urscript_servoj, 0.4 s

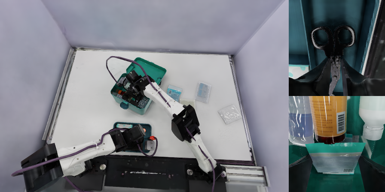R joints 43 145 132 -58 -7 -20, 382 68 43, 14 31 -94, 90 -43 -1, 74. L joints -59 84 41 -30 9 27, 122 83 27, 2 -32 -95, -100 -3 -1, 19. Camera 49 10 866, 39 2 -92, 5 -100 0
servoj([0.7527, 2.5329, 2.2990, -1.0188, -0.1215, -0.3452]) # right
rq_move(50) # right
servoj([-1.0381, 1.4662, 0.7132, -0.5220, 0.1504, 0.4792]) # left
rq_move(202) # left

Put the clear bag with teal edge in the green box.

servoj([0.7528, 2.5495, 2.3095, -1.0343, -0.1149, -0.3555]) # right
rq_move(79) # right
servoj([-1.0444, 1.4610, 0.7266, -0.4990, 0.1974, 0.4852]) # left
rq_move(240) # left
